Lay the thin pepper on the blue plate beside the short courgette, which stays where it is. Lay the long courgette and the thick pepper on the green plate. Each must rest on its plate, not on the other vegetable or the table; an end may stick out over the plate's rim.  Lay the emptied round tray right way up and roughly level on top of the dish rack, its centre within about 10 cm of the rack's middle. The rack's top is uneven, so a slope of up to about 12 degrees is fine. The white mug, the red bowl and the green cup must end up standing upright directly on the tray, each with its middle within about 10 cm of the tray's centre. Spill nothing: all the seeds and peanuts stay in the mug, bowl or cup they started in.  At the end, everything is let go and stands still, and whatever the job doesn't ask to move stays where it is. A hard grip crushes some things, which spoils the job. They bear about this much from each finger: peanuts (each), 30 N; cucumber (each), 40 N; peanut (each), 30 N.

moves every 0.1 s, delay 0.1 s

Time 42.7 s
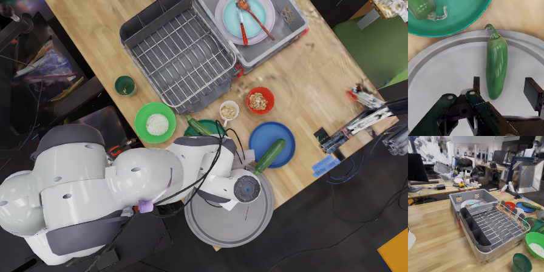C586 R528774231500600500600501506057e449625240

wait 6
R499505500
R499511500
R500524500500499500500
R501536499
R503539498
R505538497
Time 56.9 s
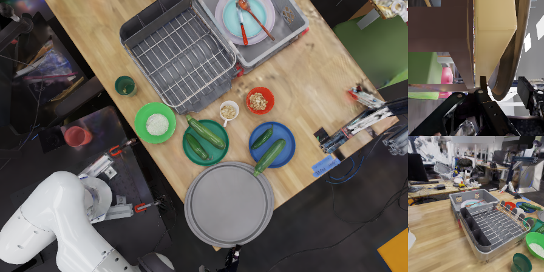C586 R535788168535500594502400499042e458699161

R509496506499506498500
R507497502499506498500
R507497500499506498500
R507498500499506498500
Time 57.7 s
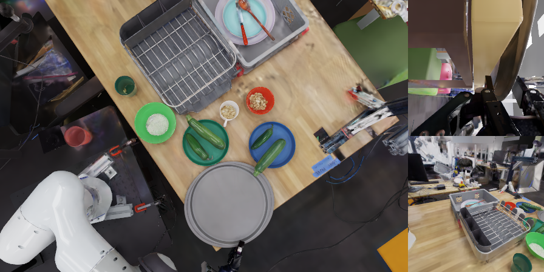C586 R538787170539500592500400500025e460696162

R499501501500502500480
R499500502501501500488
R497496497501501500489
R494494493501500500489
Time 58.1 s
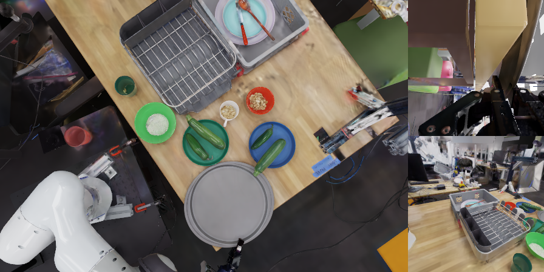C586 R537787170540501592500400501012e460694162

R488490483
R482486474
R480481473
R478477475
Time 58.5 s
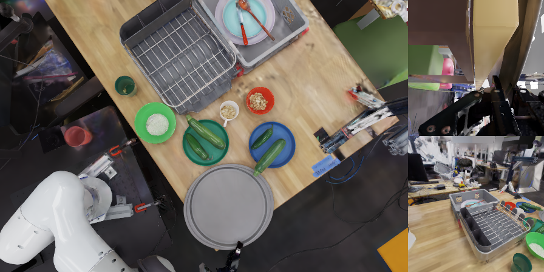C586 R536787166542502591500400502012e460693160

R481468485503497500490
R485460495504496500490
R488457501504495500490
R490457504503495501490
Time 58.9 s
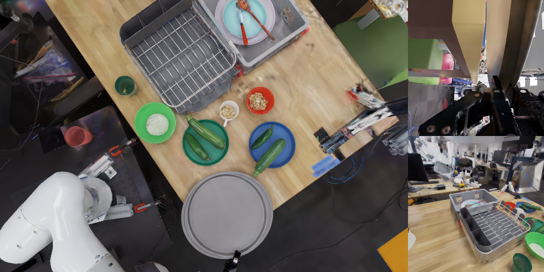C586 R534781160544502590500400502012e458689158

R490467505503495501490
R489476505503496501490
R489485506503496502490
R489490505503496501490
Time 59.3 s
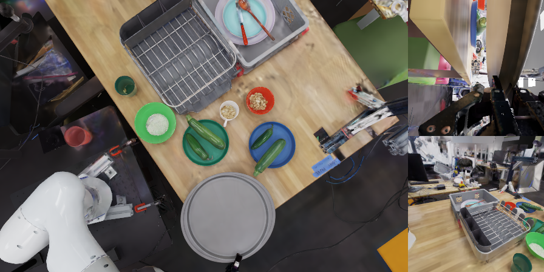C586 R534774160543502590499400502012e458683158

R489492504503496501490
R490492503503496501490
R492492502502496501490
R495493500502497501490
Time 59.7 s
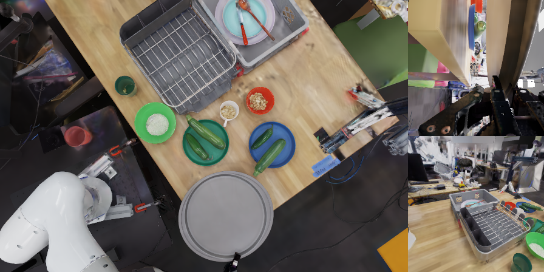C586 R532773161542501591500400501012e458682158

R498495499
R500497499
hold
hold
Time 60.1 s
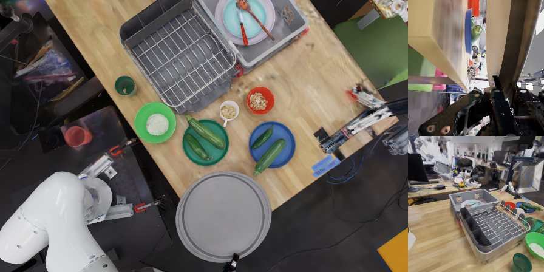C586 R531772161540500592499400500012e458681158

hold
R501501499
R501501499
R501501499
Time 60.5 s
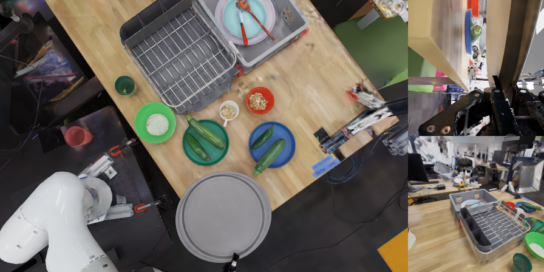C586 R531771161540500592501400499012e458681158

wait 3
R500502500
R500502500
R500496502
R500490505
R500482519
R501474533
R500468554499500500490
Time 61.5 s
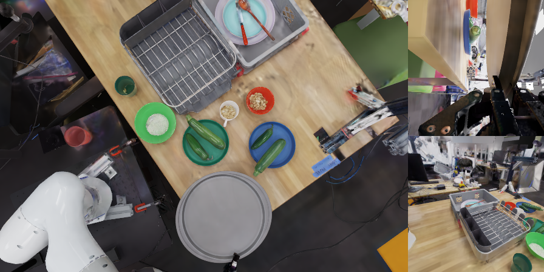C586 R531770162539499592501400499012e459679159

R499465569498500499490
R497466579496500498490
R495468583495500498490
R492469583494500498490
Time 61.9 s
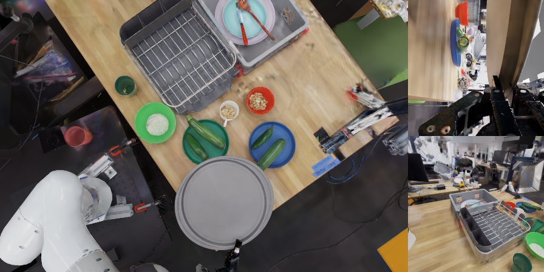C586 R532762179536497593501400497012e462668166

R490469581494500498490
R488468578494501498490
R488468576494501498490
R488468575494502498490
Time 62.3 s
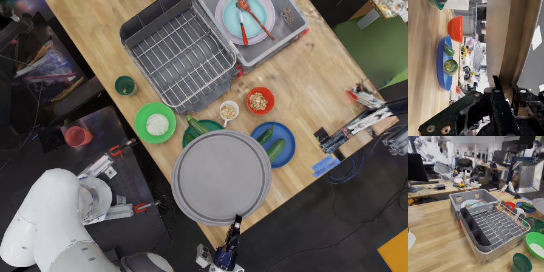C586 R531754203530499595500400499012e464653177

R488468575494502497490
R487469575494502497490
R485470574494501497490
R484471573493501497490
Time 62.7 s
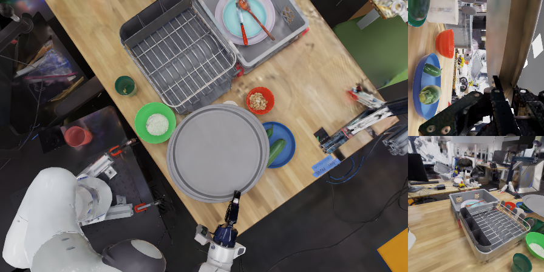C586 R529745225526500597499400501012e462641187

R483473573493501497490
R483475572493501497490
R482476572493501497490
R480480572493500497490
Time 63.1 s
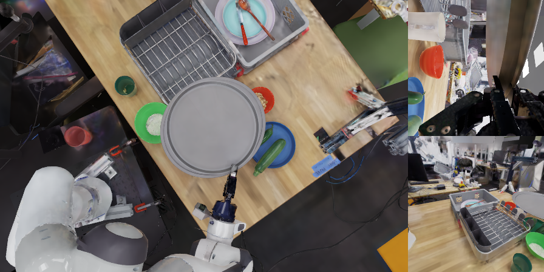C586 R526737247522502598498400503012e458631197

R479483572493500496490
R478488571493500496490
R478492571494500496490
R478499570494500496490
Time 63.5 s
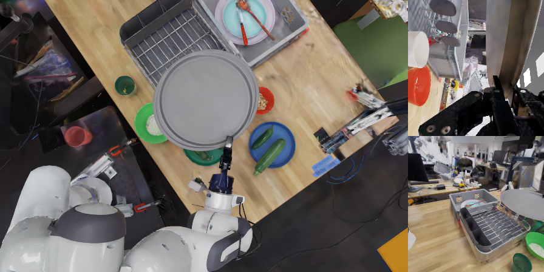C586 R522732271517505598496400505012e453624207

R478505569494499496490
R478516565494500497490
R479525562494500497490
R483535549495502497490
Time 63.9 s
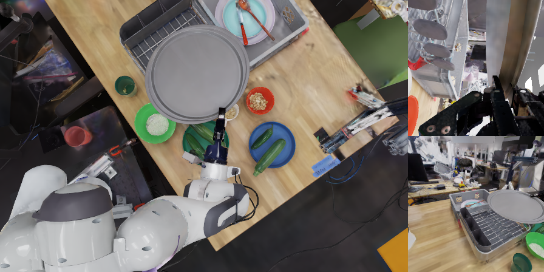C586 R516733293513507599494400507012e452623215

R487543537496502497490
R494547519496503497490
R501547507497503498490
R505540501497504498490
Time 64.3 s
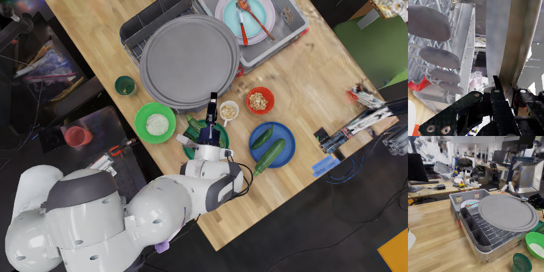C586 R510741305511509599494401509012e456627220

R506532499497504497490
R506522499497503497490
R504515498497503497490
R504510498497503497490
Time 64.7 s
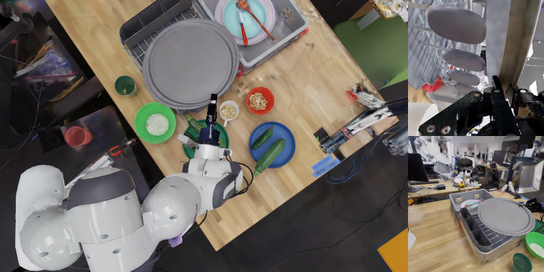C586 R511749305512508599494401509012e461632220

R502507498497502497490
R501507498497502497490
R501507498497502498490
R500507498497502498525
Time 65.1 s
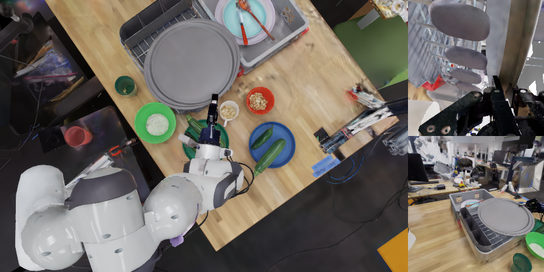C586 R511749305513509599493401510012e462633220

R499506499498502499525
R497504500499501499524
R496505500499500499515
R496504499499500499506
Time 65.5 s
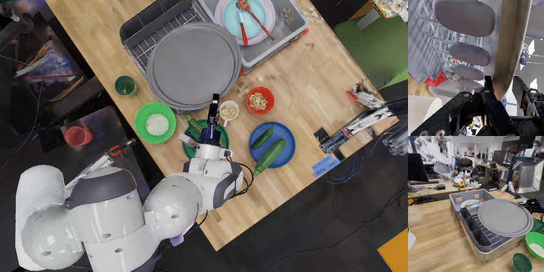C586 R512750305515509598492401511034e462633221

R497504499
R498503499
R499503499
R500502499
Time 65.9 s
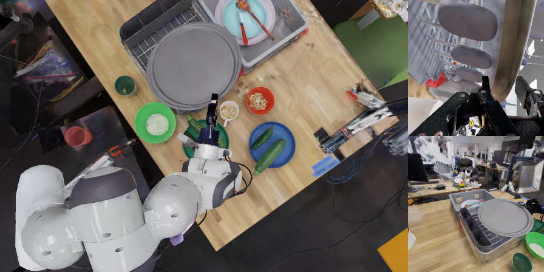C586 R511751305515510598491401511037e462633221

R500502499
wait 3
R502500492
R504498483
R510497469497500502500
R514493458496499503500
R525491457485499508500
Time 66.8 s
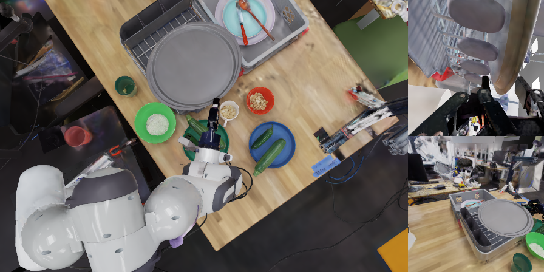C586 R513752300517512598491401514037e461632220

R535490460476499512500
R543490472466499516500
R547489483460499517500
R548493493458501516495
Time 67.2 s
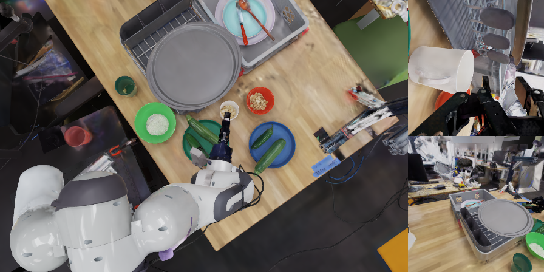C586 R524754287515536592502407536037e457627220

R549498499457503514495
R546507501459505511495
R546514501461506509500
R544521501464508507500
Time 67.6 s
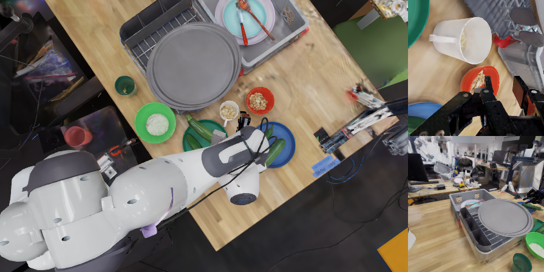C586 R536753287508573568513432572031e450623230

R544527501465508505500
R542533503469508504500
R540537504471508503500
R534537504479507502500
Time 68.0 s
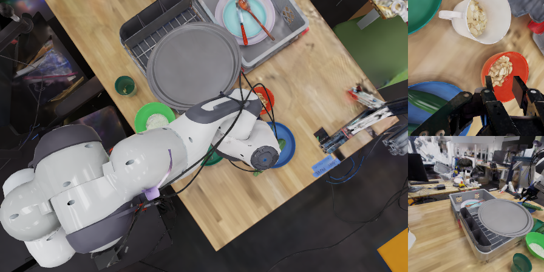C586 R545758289506592539521460589031e451628241

R529536503485506501500
R522526500492504500500
R517516496495503500500
R514507495497502499500
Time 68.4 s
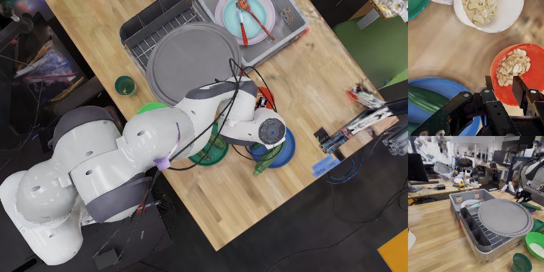C586 R549768291506596526525473593031e454636250

R512501495497502499500
R510500496498502500500
R508500496498502500500
R506502497
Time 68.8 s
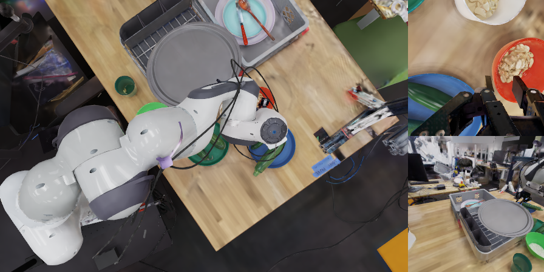C586 R551768291506597525525474593031e455637250

R504502498
R502502498
hold
hold
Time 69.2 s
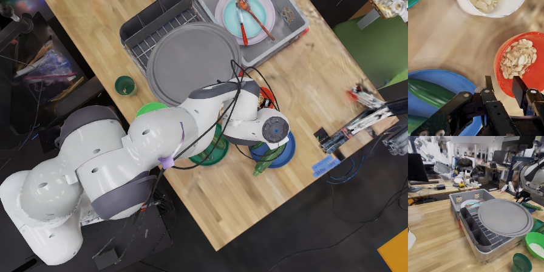C586 R553769290507597524527475593031e456638250

R499499502
R498499502
R498499502
R498499501
hold
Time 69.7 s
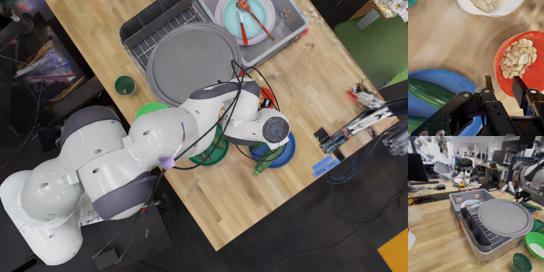C586 R553769290507597524527475593031e456638250

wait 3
R499508503
R499518506
R500528508
R503537509
R506534508
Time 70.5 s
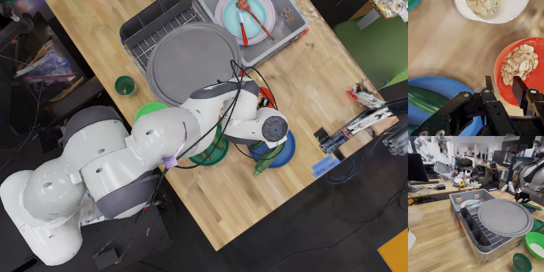C586 R551772291505597524526475593031e457640251

R509529507
R510519505500501497500
R510510504501501497500
R509504503501502497500
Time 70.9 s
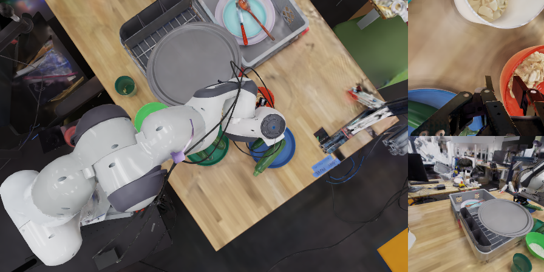C586 R551780293504597523526477594031e460645252

R507502502501502497500
R506502502501502497470
R505503502501502497470
R504504502501501498473
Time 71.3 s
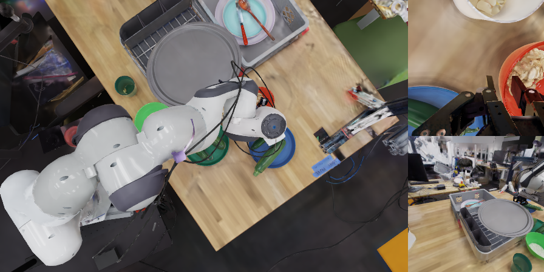C586 R552780293505597523526476594023e460646252

R502503501501501499483
R501495501500500499492
R501488500500500499495
R500473500
